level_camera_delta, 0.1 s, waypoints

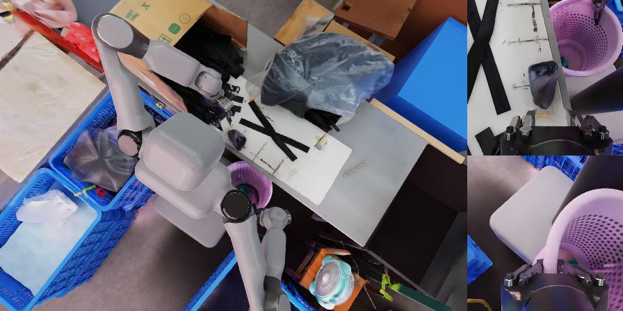R 49 1465 -19, -38 92 9, -10 -14 99, 14. L -34 1291 354, 19 93 -33, -71 -10 -69, 44. Camera 1372, 0 98 17, 100 0 0

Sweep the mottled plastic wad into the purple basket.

R500500500500500500486 L500513503500499500493
